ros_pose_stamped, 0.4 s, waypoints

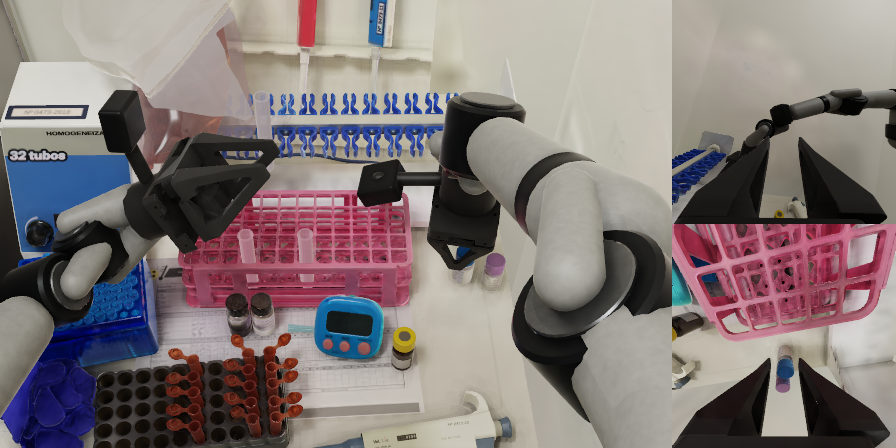R 568 -170 51, 1 0 -100, 97 -24 1, 34. L 528 30 242, -8 -85 53, -95 23 22, 35. Camera 13 -6 786, 63 -4 -78, -6 -100 0
right_pose: {position: {x: 0.5682, y: -0.1701, z: 0.0513}, orientation: {x: 0.788, y: 0.616, z: 0.004, w: 0.005}}
right_gripper: {position: 0.0336}
left_pose: {position: {x: 0.5283, y: 0.0300, z: 0.2421}, orientation: {x: 0.372, y: -0.312, z: 0.499, w: 0.718}}
left_gripper: {position: 0.0351}

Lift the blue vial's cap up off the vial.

right_pose: {position: {x: 0.5673, y: -0.1798, z: 0.0525}, orientation: {x: 0.791, y: 0.612, z: 0.002, w: 0.005}}
right_gripper: {position: 0.0121}
left_pose: {position: {x: 0.5283, y: 0.0299, z: 0.2421}, orientation: {x: 0.371, y: -0.312, z: 0.499, w: 0.718}}
left_gripper: {position: 0.0361}
